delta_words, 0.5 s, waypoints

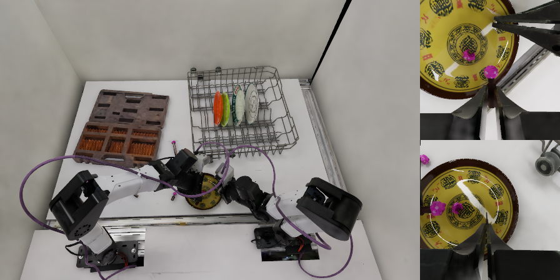R 41 947 370, -72 43 54, 60 0 80, 2. L -24 921 324, 55 83 9, 76 -46 -45, 11. Camera 984, 2 85 53, 100 -2 0

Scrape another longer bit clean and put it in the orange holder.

R left 2 up 11 away 12 tipaway 1 cw 2 tipleft 1 close 2 L right 0 close 11
